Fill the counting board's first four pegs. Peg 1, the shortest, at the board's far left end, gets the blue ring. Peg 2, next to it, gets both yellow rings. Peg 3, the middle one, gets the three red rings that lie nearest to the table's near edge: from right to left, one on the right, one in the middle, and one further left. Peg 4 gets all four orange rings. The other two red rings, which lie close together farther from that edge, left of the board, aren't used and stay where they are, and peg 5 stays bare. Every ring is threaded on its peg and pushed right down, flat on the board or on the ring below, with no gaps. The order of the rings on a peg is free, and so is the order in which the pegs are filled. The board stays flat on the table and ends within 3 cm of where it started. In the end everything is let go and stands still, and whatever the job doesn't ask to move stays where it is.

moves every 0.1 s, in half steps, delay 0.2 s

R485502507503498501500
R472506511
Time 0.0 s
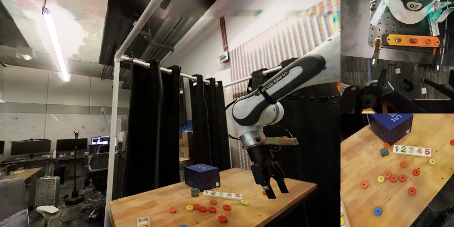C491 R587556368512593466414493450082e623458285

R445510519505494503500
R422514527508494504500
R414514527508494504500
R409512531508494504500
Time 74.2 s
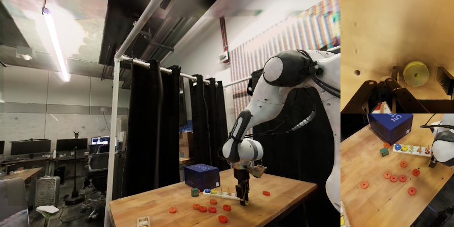C491 R592593440500600500432500427054e603455348

R499496504
R499496504
R499496504
hold
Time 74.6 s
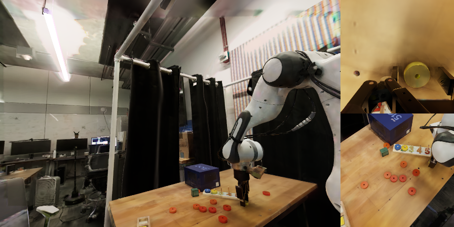C491 R592593441500600500432500427054e603456348

hold
hold
hold
hold
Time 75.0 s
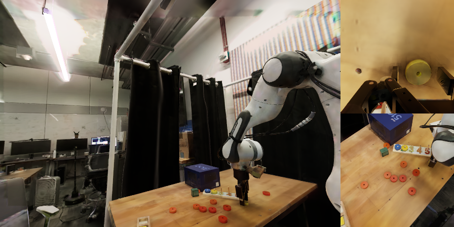C491 R591593441500600501432500427054e603456348

R501500497498500501460
R501500497498500501460
R501500497497500499460
R501500497497500499460
R502500499499500498465
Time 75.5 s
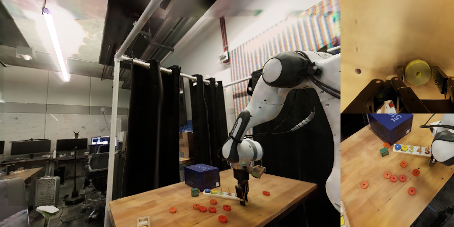C491 R591593441500600500432500427038e603456348

R502500499500500500465
R502500499500500500465
hold
hold
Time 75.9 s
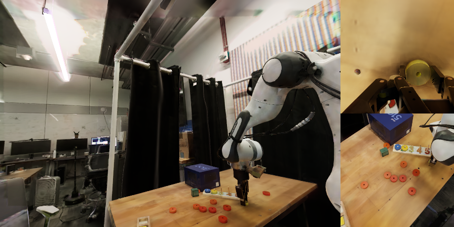C491 R591593441500600500432500427035e603456348

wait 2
R500484500
R500468500
R487432512500494500490
R475400520502488499490
R457400537502484499490
R441412546502482499490
R432434551501480497490
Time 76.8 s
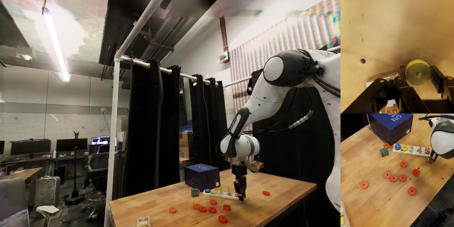C491 R590586444500600499434499425035e603455347

R447462540501484497490
R445480547499484498490
R444494555499484498490
R436496569499482496490
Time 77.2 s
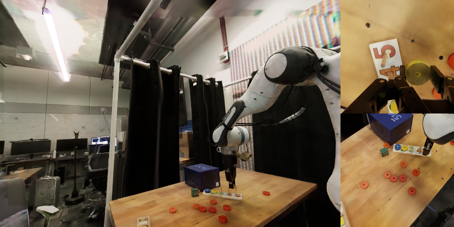C491 R581575450499600500440499420035e602455346

R445500559499486496490
R445510564499484496490
R448516562501484496490
R453520563501484496490
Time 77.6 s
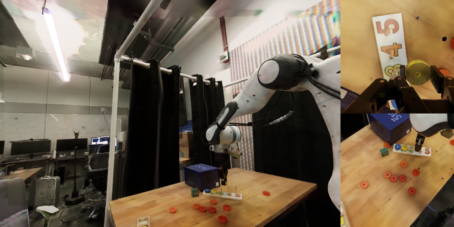C491 R573573457499600500446499416035e599457352

R462518552501488496490
R472524544501490496490
R480526538501490496490
R485526532501490496490
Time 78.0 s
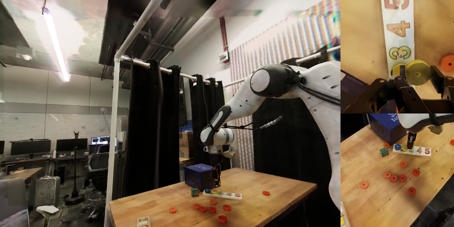C491 R566576464499600500451499413035e597461359

R488524527501492496490
R488520523501492497490
R490514520501494497490
R491514518501496497490
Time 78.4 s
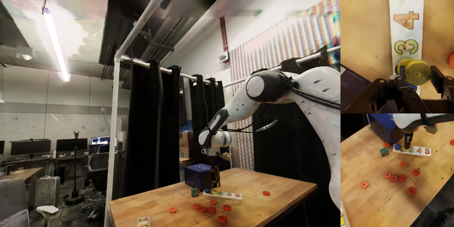C491 R564579468499600499454498411035e595464363

R491516518
R493518517
R492514515
R493510513
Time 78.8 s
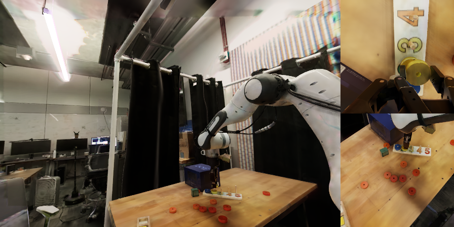C491 R564581469499600498455498411035e595466365

R495506510
R494502508
R494502508
R494502508
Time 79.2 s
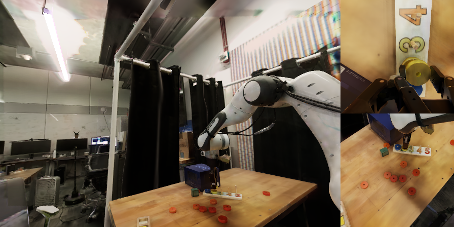C491 R563583470499600498455498411035e594467367

R496502508
R497502505
R497502505
hold
hold
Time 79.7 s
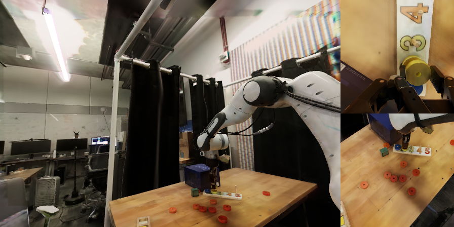C491 R563583471500600499457499410035e594467367

hold
hold
hold
hold
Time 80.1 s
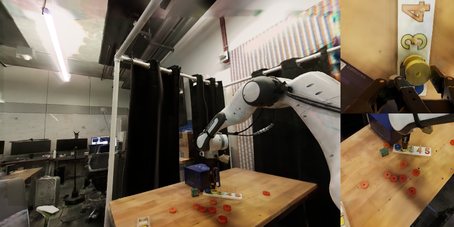C491 R563583471500600499457499410035e594467367

R502506499
R500512500
R500512500
R502510499
R502506499
hold
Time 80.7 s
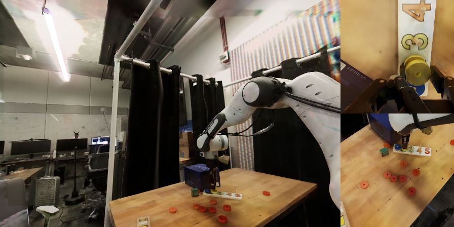C491 R563584471500600499456499410035e594468368

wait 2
R500502500
R500504500
R500508500
R500512500
R499516496
R500518494
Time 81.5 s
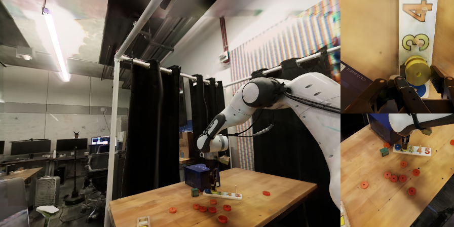C491 R563585472500600499456499410035e594468368

R500514494
R500510494
R502506493
R502502493
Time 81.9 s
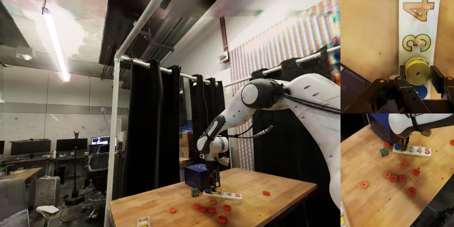C491 R562587472500600499456499410035e593469369

R502502493
R502502493
R502502493
R502502493
R502502493
R502502493
R502502493
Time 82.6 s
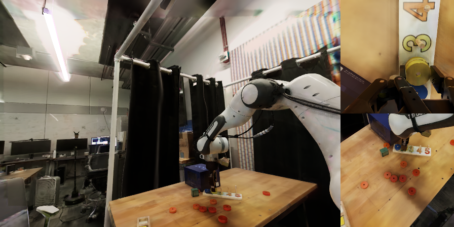C491 R562587472500600500456500410035e593469369

R502502493
R502502493
R501502496
R501502496
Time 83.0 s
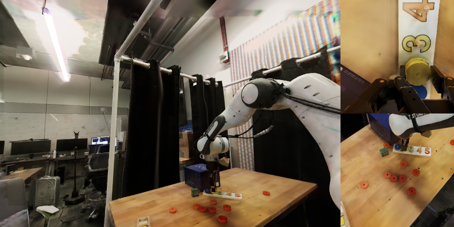C491 R562587471500600500456500410035e593468368

hold
hold
R501502497499498498514
R501502497499498498511
R501502497499500498511
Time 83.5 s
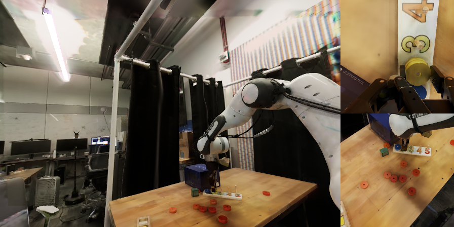C491 R563587471500600500456500410035e593468368

R499498503500500500505
R497488511
R496486514
R496486514
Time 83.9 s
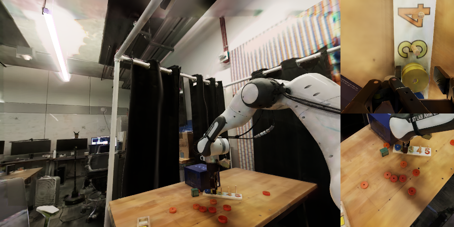C491 R563589469501600498456499410046e593468368

R496488514
R497490509
R499496504
hold
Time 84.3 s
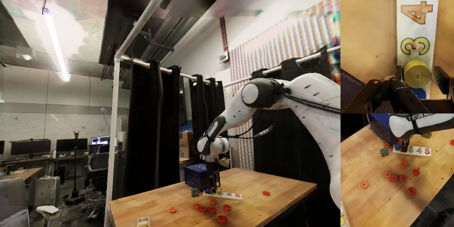C491 R563588471500600500456500410046e593468368

R499486498
R499472496
R498452492499488498500
R496438487499478496500
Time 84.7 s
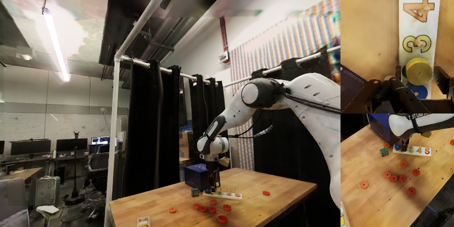C491 R563587471500600500456500410046e593468368

R490438480500464492500
R482444476501454489500
R472460471501448489500
R463476470501446489500
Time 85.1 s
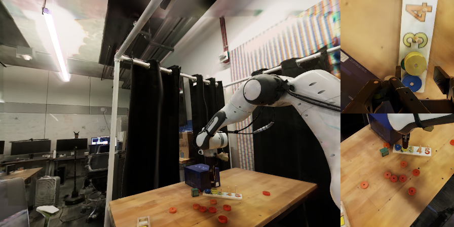C491 R562579471503600501465502406046e594466365

R461490468501444489500
R458500467501444489500
R458504467500444487500
R457506470501444489500
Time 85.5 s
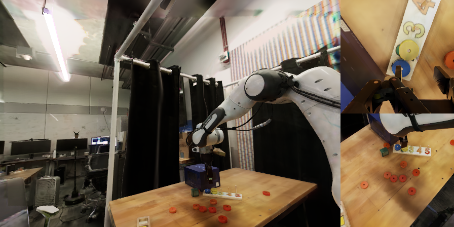C491 R556574468508600504490505401046e592464362

R457508478501444489500
R456510487501444489500
R458512501501444489500
R457516511503444491500
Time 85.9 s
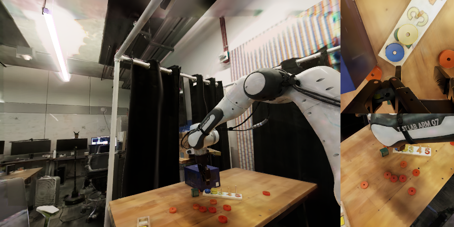C491 R549574465513599507517505402046e590464361

R460522527503444491500
R461524542501444491500
R464526551501442491500
R464528559501442491500
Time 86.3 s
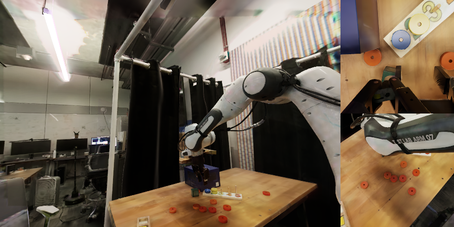C491 R545574466516598512542504409046e589464361

R467528561501442491500
R466528559502446493500
R471524547501460496500
R473524542501466497500
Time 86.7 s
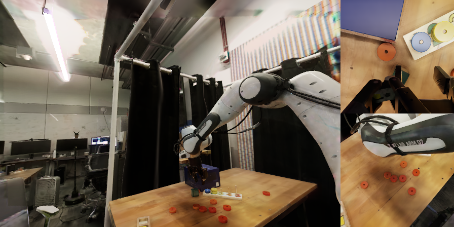C491 R542576472518597518565502424046e587467365

R475522539499472498500
R476520537500474500500
R477520534500476500500
R480520529500480500500
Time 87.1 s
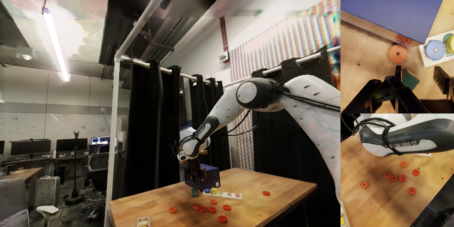C491 R540577476519596521576500435046e586470368

R481524525501486502500
R481526525499490503500
R480528523499492504500
R481524521499492504500
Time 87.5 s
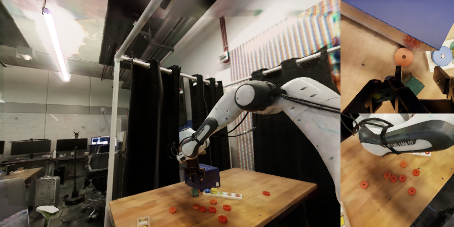C491 R539578479519596522580498440046e585472370

R483520518499494504500
R484516516499494504500
R485514513499494504500
R487514511499494503500
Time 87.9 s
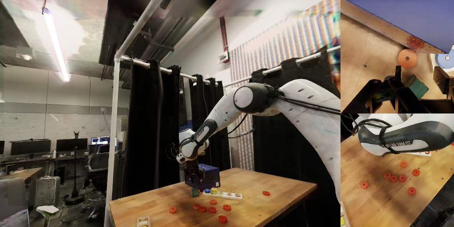C491 R539580480519596523580499440046e584473371

R486516509499494503500
R488516508
R492512507
R497506505
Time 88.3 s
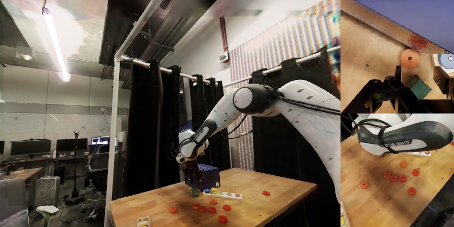C491 R538580481518596522581499441046e584474372

hold
hold
R499496498
R499496498
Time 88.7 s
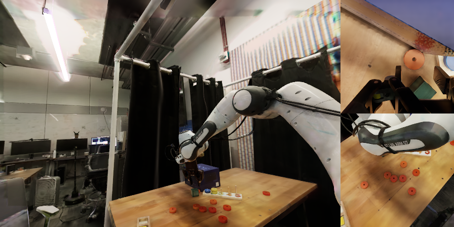C491 R537582482517596522582499442046e584475373

R501498497
R503498497
R503498497
R503498497
R503498497
R503498497
R504506499
R506514500
R509528501
R512540505
R509538503
R508540506
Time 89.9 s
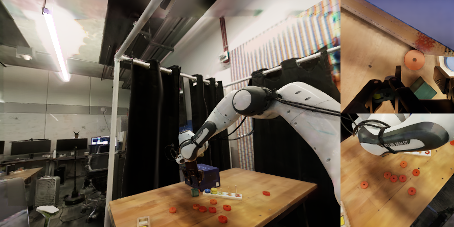C491 R537582482517596522582499443046e584476373

R506536506
R504530507
R504528507
R504526507
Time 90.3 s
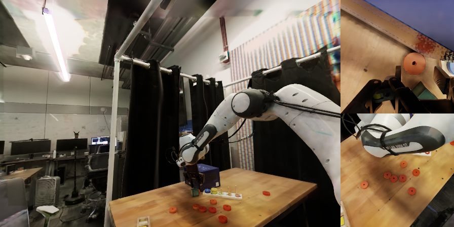C491 R538587483517596522582498443046e584477375

R504524507
R502524508
R502522508
R502520508
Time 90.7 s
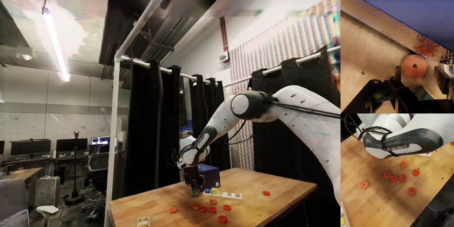C491 R539590483517596522582498443046e584478376

R502518508
R500514506
R500510506
R500508506
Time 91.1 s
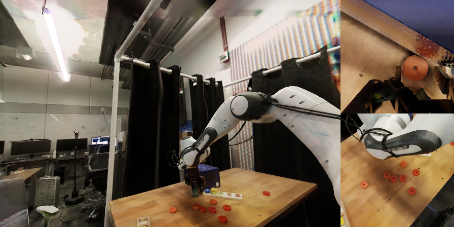C491 R539592483517596522582498443046e584479377

R500508506
R500508506
R499508504
R499506503
R498504501
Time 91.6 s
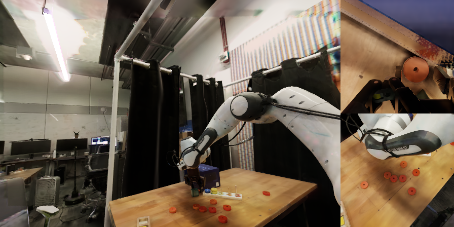C491 R539592484517596522582499443046e584479377

hold
hold
hold
hold
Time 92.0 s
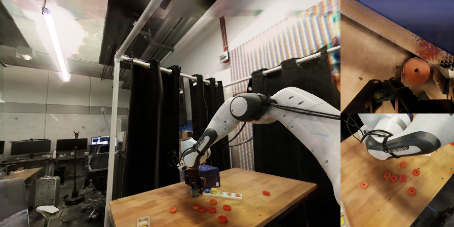C491 R539593484517596522582499442046e584480377

R498498501500500500460
R498498501500500500460
R500498500500500500460
R501502497500500500465
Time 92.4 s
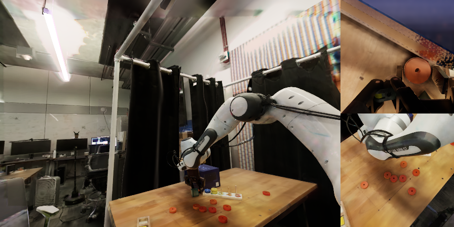C491 R539593484516596523582500442039e584480377

R501500497500500500465
R501500497500500500465
hold
hold
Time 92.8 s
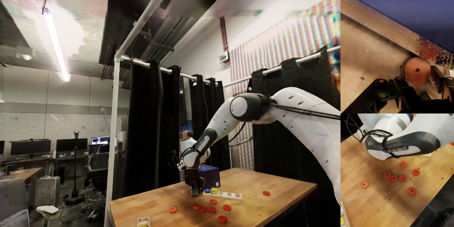C491 R539593485517596523582500442035e584479377

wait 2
R499486496
R499470496
R496432489
R494394481
R509388455
R521398428
R532422408494500500490
R550452407492512500490
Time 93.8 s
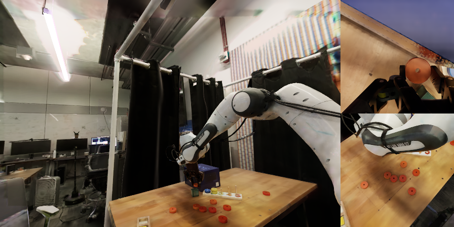C491 R539582485517595526581501442035e585475373

R560472412492526500490
R566486429494540502490
R567492441494546502490
R565494452494550502490
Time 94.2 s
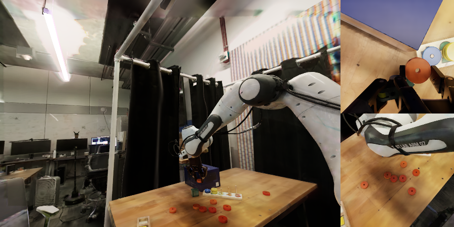C491 R544575476519595524577501437035e588468365

R562494457495552504490
R559492460497554503490
R557492461497554503490
R555490462497554503490
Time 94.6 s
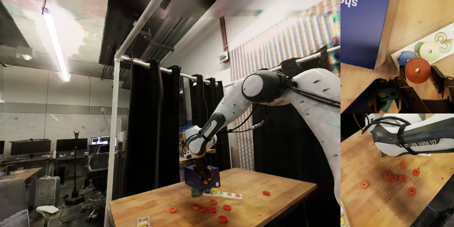C491 R553575471524595518560501420035e589465363

R553490462495554504490
R553490462495554504490
R554490464494554502490
R552490465496554501490
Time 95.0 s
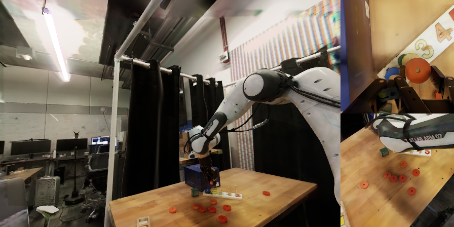C491 R562576469528595512536501407035e591464362

R552492465497554503490
R551492467497554503490
R548492466495550504490
R535490470495538504490
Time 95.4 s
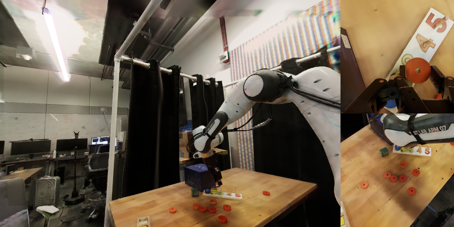C491 R570576466530595504509501400035e592464362

R527490473495532504490
R521490474497528503490
R519490475497526503490
R518490478495524506490
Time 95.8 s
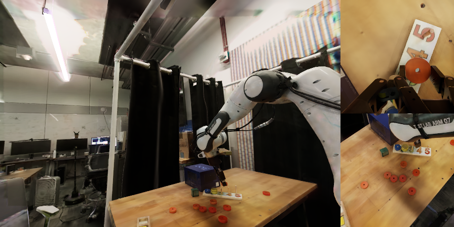C491 R577577465530595498490501401035e593464362

R516490478495520506490
R515494481495514504490
R511498482495510504490
R507500483495508504490
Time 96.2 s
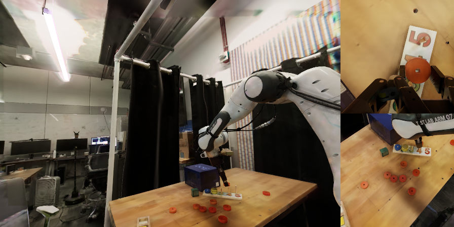C491 R580577464530595496479502402035e593464363

R503500482495506504490
R502498485495504504490
R500496485495502504490
R498496486495502506490
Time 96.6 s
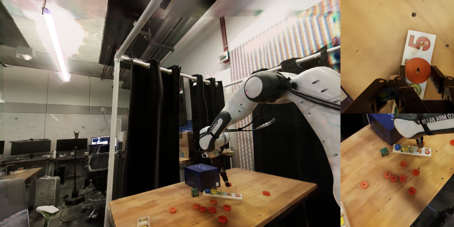C491 R581578464530595495476502403035e594464363

R498496486495502506490
R498496486495502506490
R498494488
R499494490
R498494492
